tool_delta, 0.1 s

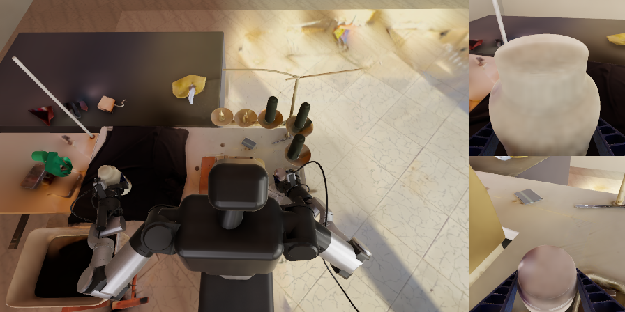R 220 1235 529, -39 38 84, 91 0 42, 64. L -611 1117 469, -27 23 93, 96 0 28, 90. Camera 1278, -1 89 46, 100 2 0

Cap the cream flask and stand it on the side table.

R501499495500501499460 L512500501500503500459
